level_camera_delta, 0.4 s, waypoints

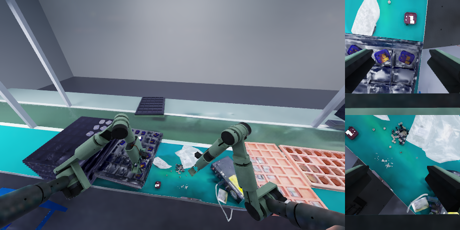R 138 612 369, -19 96 22, 78 1 62, 75. L -169 629 393, 13 99 -2, -10 0 -100, 75. Base. Camera 780, 0 57 82, 100 -1 0

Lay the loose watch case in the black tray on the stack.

R500500500500500500500 L532515484500503506488 B500500501
